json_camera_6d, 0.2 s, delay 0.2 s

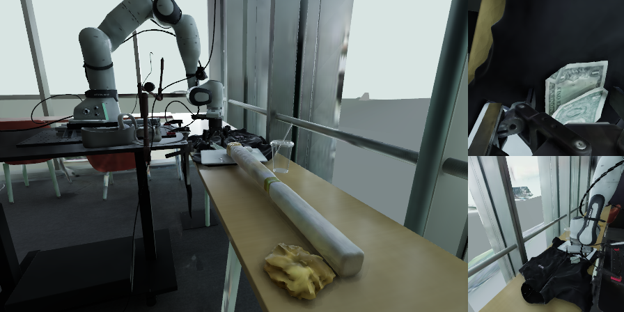R -98 -45 1372, -1 96 27, 78 -17 61, 88. Camera 372, 0 -96 -28
{"arm": {"position": [-0.098, -0.045, 1.372], "rotation": [-0.631, -0.214, 0.746, 0.776, -0.167, 0.608], "gripper": 0.088}}

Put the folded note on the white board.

{"arm": {"position": [-0.099, -0.041, 1.377], "rotation": [-0.639, -0.218, 0.738, 0.769, -0.176, 0.615], "gripper": 0.044}}
